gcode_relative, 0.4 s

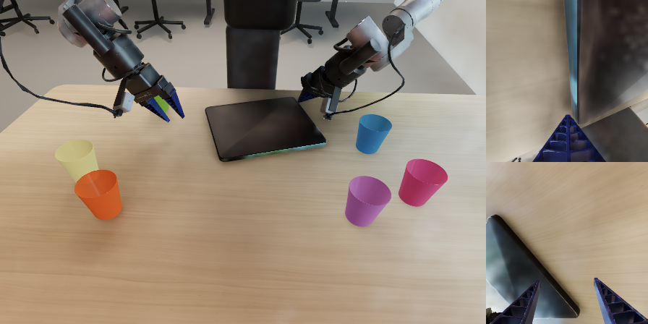R 322 -220 59, 6 50 -86, -38 -79 -49, 61. L 133 143 15, -35 -49 -80, 23 -87 43, 0. Camera 979 -6 497, -74 -3 -67, -5 100 1

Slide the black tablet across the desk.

T1 G91 G1 X0.0 Y0.0 Z0.0 A0.0 B0.0 C0.0 S60.4
T2 G91 G1 X-5.5 Y-44.9 Z-0.1 A-4.0 B-5.2 C-4.6 S0.0
